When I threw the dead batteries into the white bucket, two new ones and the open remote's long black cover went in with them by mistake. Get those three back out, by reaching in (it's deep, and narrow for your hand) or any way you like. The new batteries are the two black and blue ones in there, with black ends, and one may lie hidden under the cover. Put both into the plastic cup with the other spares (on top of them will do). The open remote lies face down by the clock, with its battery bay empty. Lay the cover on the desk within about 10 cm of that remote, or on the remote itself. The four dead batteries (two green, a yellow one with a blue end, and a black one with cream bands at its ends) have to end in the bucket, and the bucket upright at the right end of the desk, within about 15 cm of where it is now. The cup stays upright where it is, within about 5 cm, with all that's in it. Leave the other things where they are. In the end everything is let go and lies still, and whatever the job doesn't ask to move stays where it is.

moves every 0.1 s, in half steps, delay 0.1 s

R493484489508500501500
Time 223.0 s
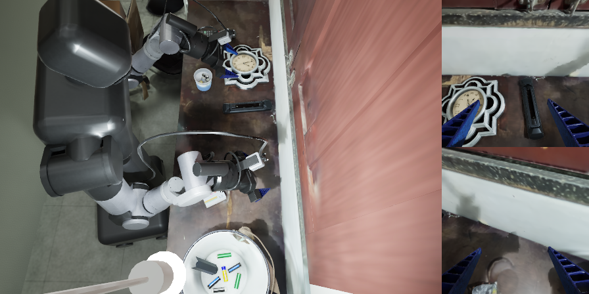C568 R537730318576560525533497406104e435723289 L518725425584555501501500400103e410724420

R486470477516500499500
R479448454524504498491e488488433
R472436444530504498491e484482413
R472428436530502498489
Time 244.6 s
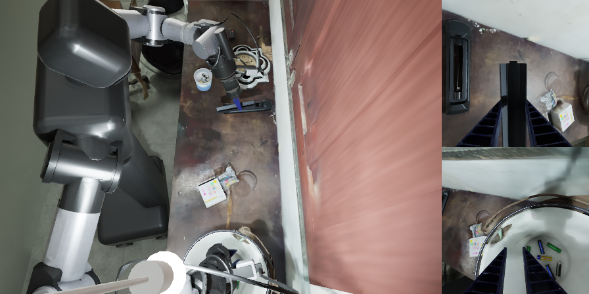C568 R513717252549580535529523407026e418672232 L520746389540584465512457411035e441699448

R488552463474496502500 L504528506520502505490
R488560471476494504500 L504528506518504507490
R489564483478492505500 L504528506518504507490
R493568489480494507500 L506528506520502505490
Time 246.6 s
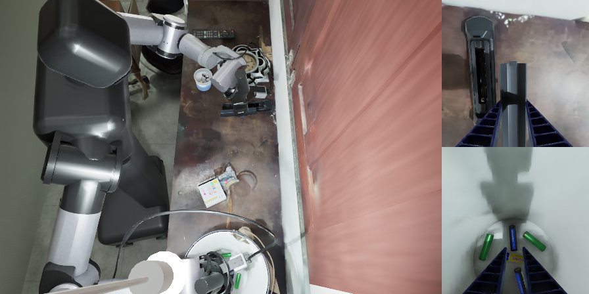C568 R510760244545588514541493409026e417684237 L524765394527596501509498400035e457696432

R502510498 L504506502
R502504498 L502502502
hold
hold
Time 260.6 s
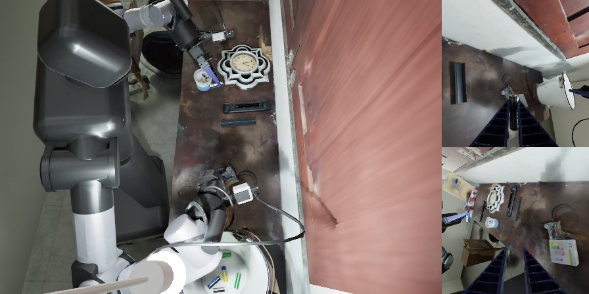C568 R503706311527562574529568433026e434689239 L501712394562549438491427433013e404704457

R499508428478498495500 L488526533524504500490e497488510
R499508428478498497500 L488524531524506500490e499488510
R499508428478498497500 L488522533524504500490
R499508426478498497500 L488524535524504500490
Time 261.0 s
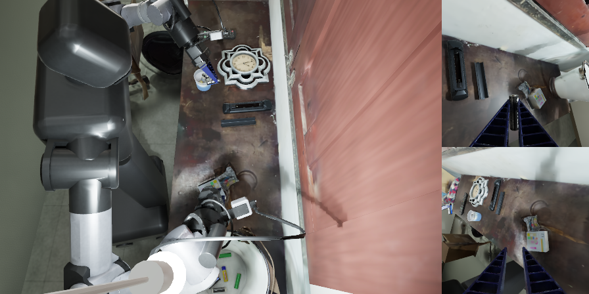C568 R502708295527573563534554423025e431682235 L498717402560560447487441420013e402700460

R499510426478496499500 L488524533524506502490
R499510428478496499500e485452481 L488524533524506502490
R499508428478498501500e483446481 L488524533524508500490
R497510426476498502500 L486528533524508502490
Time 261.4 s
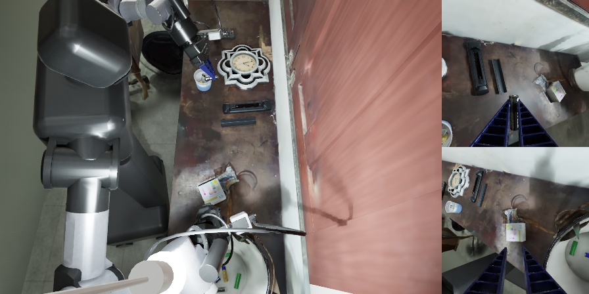C568 R502710280526582551538540416025e430676233 L496722409558568455483456412013e402696463

R497510426476498502500 L486528535524506504490
R499510428478498503500 L486526533524506502490
R499512430478496503500e489452489 L486526533524508502490
R499516430476496502500e487448491 L484528533522508503490
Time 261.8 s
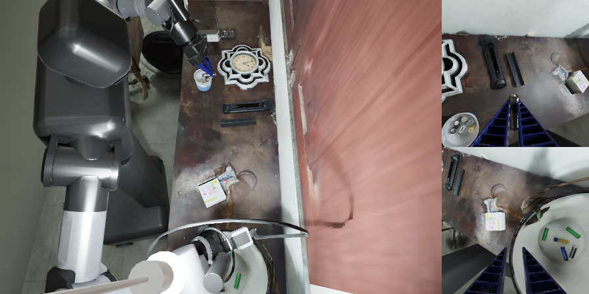C568 R501712265524590537540526412025e429669231 L494727416556575465478472406013e400693466

R495524429476496504500 L483528537522508503490
R496528434476496504500 L483530537522508503490
R494538439476494504500 L485530537522506505490
R494544443478492507500e498472498 L484528535520506505490
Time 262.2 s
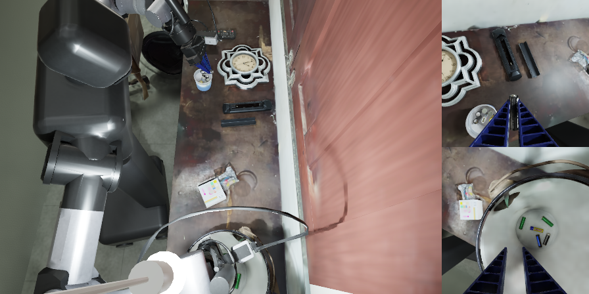C568 R501718251521596521544510411025e428662230 L491733423552581474473487405013e399690467

R493552451479492509500e502470498 L486528535520508503490e494496502
R491558455477492508500 L485530537520508505490e492498499
R490564469481492509500 L486530535518506505490
R492566477483490509500 L485528537518506505490
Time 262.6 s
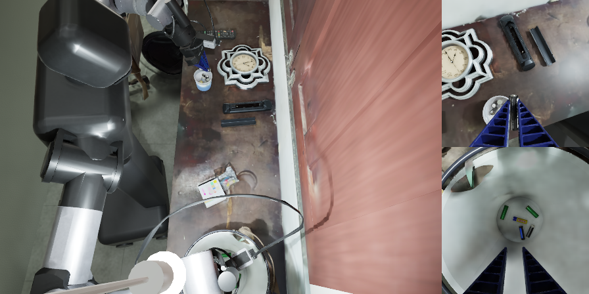C568 R500729242515599507549499413025e429658230 L488738430549585483468500405013e398688468

R491568481485490507500 L483530537516506505490
R491568485490492505500 L485528537518506505490
R489568487494492506500 L485530537516506505490
R491566485496492504500 L486528535514506505490
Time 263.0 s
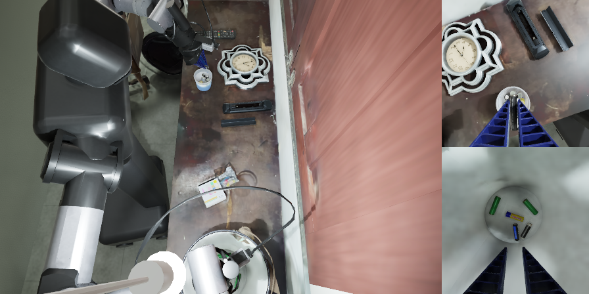C568 R499742239512599500555494416025e432658230 L486743436547588490463509407013e397687468

R495540490 L488518523510502505490
R494534494498498502500 L493516518508502503490
R497538492498496500500e500528502 L493516522508502503490
R492538493500496502500e496530502 L491516521508502505490
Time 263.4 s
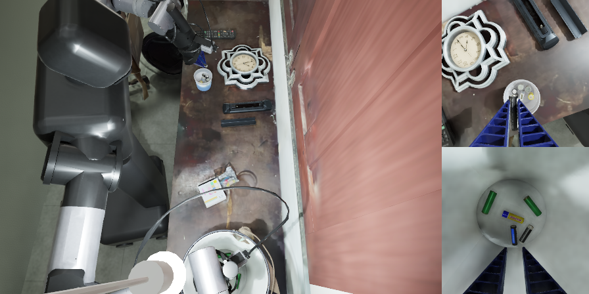C568 R498751237510599499558493419025e433660230 L485747441545589495460515409013e396686469

R496528496 L493512516506502502490
R498522496500498500500 L493512514504502502490
R498520496 L493512514504502502490
R498518496 L495510514
